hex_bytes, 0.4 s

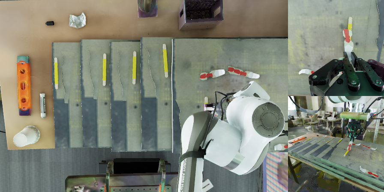R 254 850 -89, 0 100 -3, -100 0 0, 14. Camera 1046, 1 100 -6, 100 -1 0

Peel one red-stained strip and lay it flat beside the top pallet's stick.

7ED7469BC800800800FFF
